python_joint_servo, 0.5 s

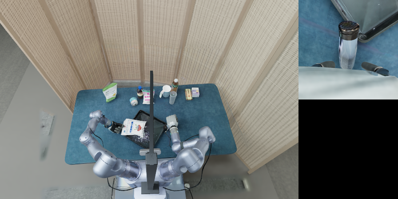R joints 41 -96 12 -110 -39 89 -83, 385 -198 84, 9 -10 -99, 92 38 4, 53, tips -21 91 116, -43 137 132, -35 75 73, -49 70 65, -64 71 56. L joints -43 -98 -76 -40 -87 69 114, 387 191 48, 13 -98 -14, 28 17 -94, 1, tips 3 101 99, 31 115 139, 37 66 97, 46 70 74, 63 69 66. Camera -194 7 1351, 54 -2 -84, -3 -100 0
right.servo_j([0.708, -1.680, 0.202, -1.917, -0.672, 1.548, -1.447])
right.gripper.move(0.053)
right.move_thumb(-0.021, 0.091, 0.116)
right.move_index(-0.043, 0.137, 0.132)
right.move_middle(-0.035, 0.075, 0.073)
right.move_ring(-0.049, 0.070, 0.065)
right.move_little(-0.064, 0.071, 0.056)
left.servo_j([-0.749, -1.704, -1.320, -0.702, -1.513, 1.206, 1.988])
left.gripper.move(0.001)
left.move_thumb(0.003, 0.101, 0.099)
left.move_index(0.031, 0.115, 0.139)
left.move_middle(0.037, 0.066, 0.097)
left.move_ring(0.046, 0.070, 0.074)
left.move_little(0.063, 0.069, 0.066)

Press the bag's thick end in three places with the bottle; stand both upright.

right.servo_j([0.703, -1.753, 0.177, -1.800, -0.700, 1.523, -1.401])
right.gripper.move(0.060)
left.gripper.move(0.000)
